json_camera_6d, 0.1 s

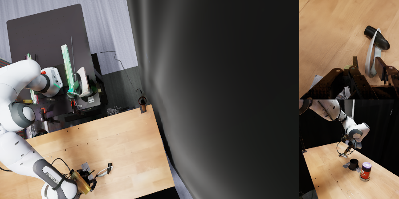R -355 483 1098, 38 -19 91, 72 68 -15, 34. Camera 1256, 0 -18 -98
{"arm": {"position": [-0.355, 0.483, 1.098], "rotation": [0.587, -0.707, -0.395, 0.717, 0.680, -0.151], "gripper": 0.034}}

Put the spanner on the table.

{"arm": {"position": [-0.362, 0.455, 1.074], "rotation": [0.367, -0.860, -0.354, 0.883, 0.442, -0.160], "gripper": 0.034}}
